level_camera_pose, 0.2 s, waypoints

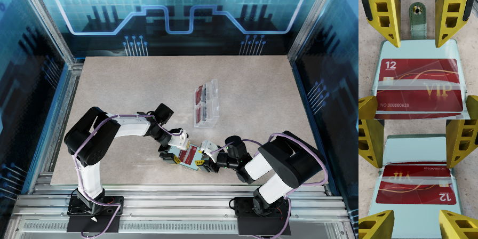R 74 909 360, -81 50 31, 35 -2 94, 41. L 3 904 384, 66 71 -24, -35 1 -94, 84. Camera 933, -1 86 51, 100 1 0
R518727340419550531535498594041 L501726346566571476465501406084

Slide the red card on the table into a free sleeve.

R519728340420552531536500593042 L503723347570568476464504407081
